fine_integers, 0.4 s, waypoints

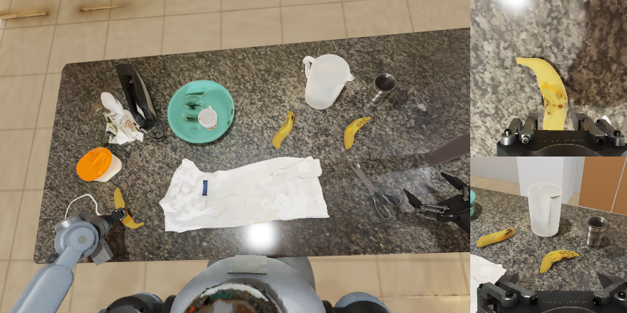R 303 -443 241, 76 31 -57, 39 -92 1, 103. L 239 467 45, 31 15 -94, -44 90 -1, 43. Camera 156 -35 1020, 27 9 -96, 1 -100 -10
30291,-44347,24142,-25852,-5341,-13538,10320,23861,46714,4450,-6340,27237,1032,4274

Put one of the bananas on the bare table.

30291,-44346,24142,-25852,-5341,-13538,10320,24407,47157,1847,-6384,27271,1044,4257
